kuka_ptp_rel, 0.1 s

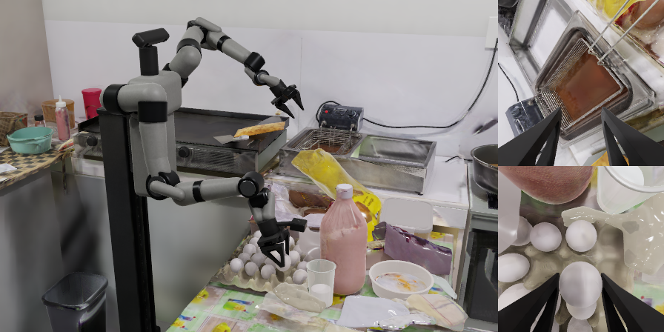R joints -6 10 1 -102 10 80 -1, 523 -238 83, 42 0 -91, 3 -100 1, 45. L joints -52 109 -49 -140 43 43 -9, 396 367 367, 60 16 -78, -59 -56 -58, 45. Camera 898 -1602 888, -31 89 -34, 94 33 0

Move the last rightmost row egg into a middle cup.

R: PTP_REL {A1 0.05, A2 0.14, A3 -0.35, A4 2.24, A5 -0.05, A6 -2.31, A7 -0.12}
R: GRIP(40.5)
L: GRIP(45.0)
